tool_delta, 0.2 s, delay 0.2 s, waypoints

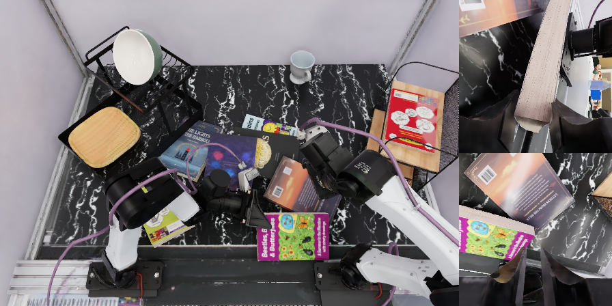R 221 763 349, 0 86 52, 92 -20 33, 17. L 89 931 312, 94 32 -8, 26 -86 -44, 31. Camera 975, -1 86 50, 100 1 0

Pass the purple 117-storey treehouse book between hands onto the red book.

R534541498494539469515 L511514497501502501469
